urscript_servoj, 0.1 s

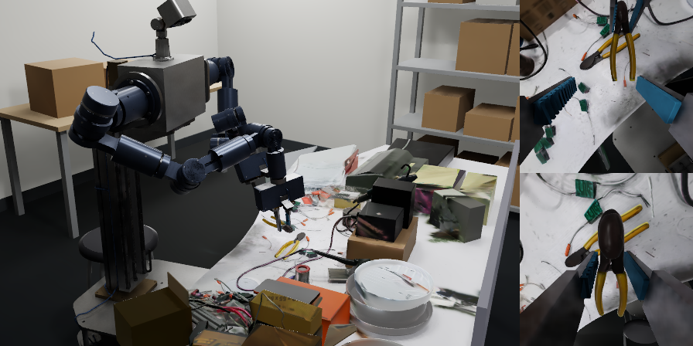R joints 149 -116 36 49 33 -95 -83, 448 -64 86, 10 8 -99, -62 -78 -13, 30. L joints -101 -113 165 -102 19 107 -28, 372 28 136, 44 -22 -87, -62 -78 -12, 70. Camera 950 -1678 884, -32 88 -34, 94 34 0
servoj([2.6028, -2.0181, 0.6233, 0.8558, 0.5756, -1.6590, -1.4470]) # right
rq_move(173) # right
servoj([-1.7583, -1.9729, 2.8860, -1.7847, 0.3264, 1.8678, -0.4908]) # left
rq_move(61) # left

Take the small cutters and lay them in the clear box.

servoj([2.6110, -2.0319, 0.6305, 0.8306, 0.5690, -1.6460, -1.4074]) # right
rq_move(255) # right
servoj([-1.7378, -2.0289, 2.8925, -1.7059, 0.3593, 1.8181, -0.4568]) # left
rq_move(65) # left
